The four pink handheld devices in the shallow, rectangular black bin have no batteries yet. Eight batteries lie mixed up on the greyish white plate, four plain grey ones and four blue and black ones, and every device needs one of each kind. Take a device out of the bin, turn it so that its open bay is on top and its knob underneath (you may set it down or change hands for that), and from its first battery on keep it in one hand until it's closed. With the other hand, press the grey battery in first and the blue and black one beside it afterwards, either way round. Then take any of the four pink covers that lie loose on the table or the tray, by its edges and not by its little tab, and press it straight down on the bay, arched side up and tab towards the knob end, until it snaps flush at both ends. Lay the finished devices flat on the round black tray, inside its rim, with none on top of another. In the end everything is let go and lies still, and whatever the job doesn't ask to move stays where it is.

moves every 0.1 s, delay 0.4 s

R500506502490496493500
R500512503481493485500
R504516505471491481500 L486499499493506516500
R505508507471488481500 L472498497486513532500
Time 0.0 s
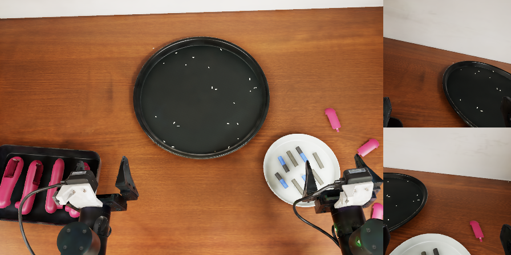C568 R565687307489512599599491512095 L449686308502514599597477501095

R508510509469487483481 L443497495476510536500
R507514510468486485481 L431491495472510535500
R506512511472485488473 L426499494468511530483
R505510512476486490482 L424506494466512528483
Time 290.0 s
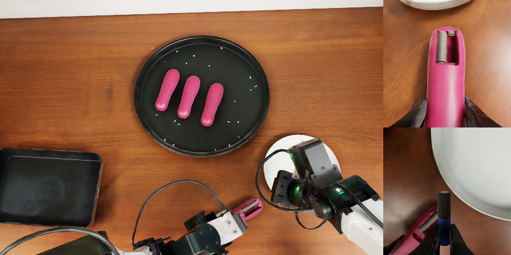C568 R539713294468592523585539464009 L515728282560566545549514414030

R488508488486528512491 L498500506503499502490
R492513491487522508491 L498500505503498502490
R495515495489514504491 L498500505502498502490
R497516495491508501491 L498500505502498501490
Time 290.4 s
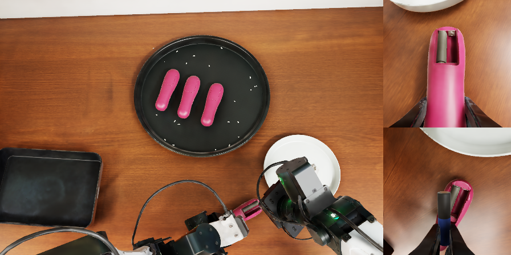C568 R532714288460588525555545429009 L515728282559566546546519413030

R498510497494504500491 L498500505502498501490
R499505497497503500491 L498500505502498501490
R499501498 L498500505502498501490
R499500498 L498500505501497501490
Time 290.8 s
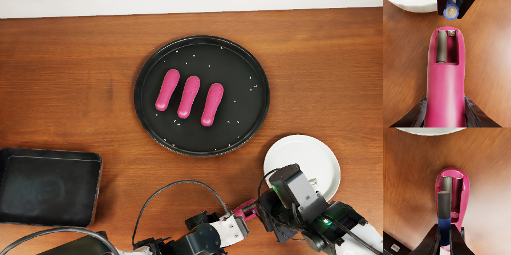C568 R530718286459588522539539417009 L515728283559566546545520413030

R499500498 L498500505501497501490
R499500498 L498500505501497501490
L498500505
L499500505501497501490
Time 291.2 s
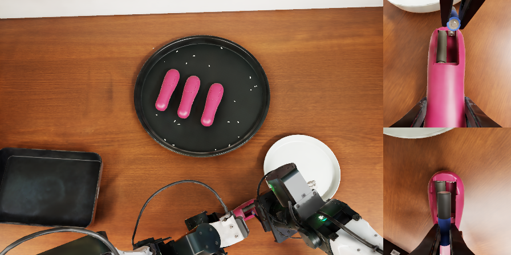C568 R530719286459589521537537415009 L515728283559566546545520413030

L499500505501497501490
L498500505
L499499505
L499500505
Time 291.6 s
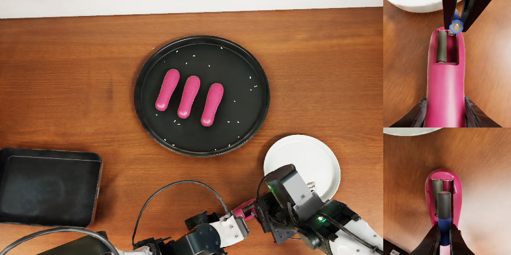C568 R529720285459589520537536414009 L515728283559566546545520413030

L499500505501497500490
L499499505
L498500505
R498503500498501501491 L498500505
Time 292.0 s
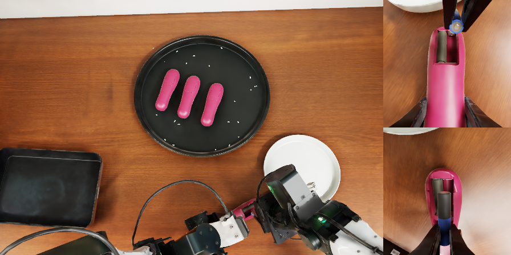C568 R529719286459589521537537415009 L515728283559566546545520413030

R497506500496503502491 L498500505
R497510499495502500491 L498500505
R499514498494502499491 L498500505
R500513499495501498491 L498500505
R501511500496501498491 L498500504
R502508500497500498491 L498500504
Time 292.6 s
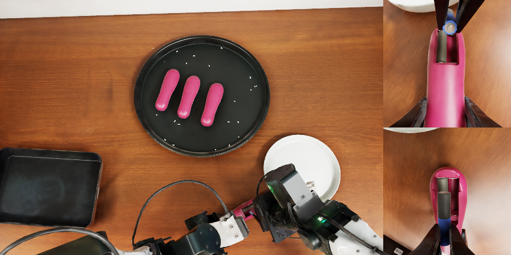C568 R528720286458588521535537414009 L515728283559566546545520413030

R502506501499500498491 L498500505
R502505501 L499500505
R502504501 L498500504
R503505499 L498500504
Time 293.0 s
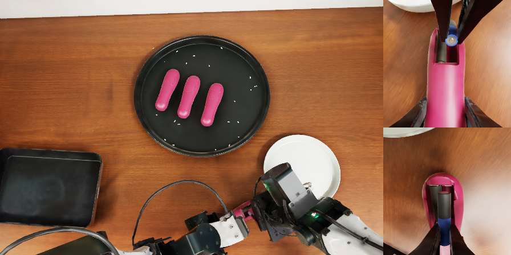C568 R528723286459590518535534413009 L515728283559566546545520413030

R503504499 L498500504
R502504499 L498500505
R502503499 L498500505
R502502500 L498500504
